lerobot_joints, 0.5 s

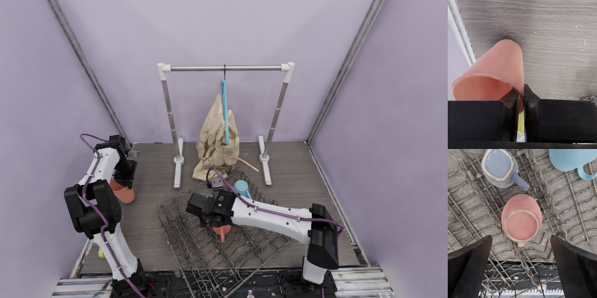R joints 66 103 90 -63 30 57, 200 12 148, 54 -1 -84, 9 -99 7, 88. L joints 14 114 100 -66 -3 16, 374 423 120, 15 10 -98, 0 -99 -10, 6. Camera -90 10 851, 68 -3 -73, -4 -100 0
{"right_j1.pos": 66.3, "right_j2.pos": 103.4, "right_j3.pos": 89.8, "right_j4.pos": -63.3, "right_j5.pos": 30.2, "right_j6.pos": 57.2, "right_grip.pos": 99, "left_j1.pos": 14.4, "left_j2.pos": 114.0, "left_j3.pos": 100.4, "left_j4.pos": -66.1, "left_j5.pos": -2.6, "left_j6.pos": 16.0, "left_grip.pos": 7}

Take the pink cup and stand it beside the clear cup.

{"right_j1.pos": 66.3, "right_j2.pos": 103.4, "right_j3.pos": 89.2, "right_j4.pos": -63.3, "right_j5.pos": 30.2, "right_j6.pos": 57.2, "right_grip.pos": 100, "left_j1.pos": 14.4, "left_j2.pos": 114.0, "left_j3.pos": 100.4, "left_j4.pos": -66.4, "left_j5.pos": -2.6, "left_j6.pos": 16.0, "left_grip.pos": 0}
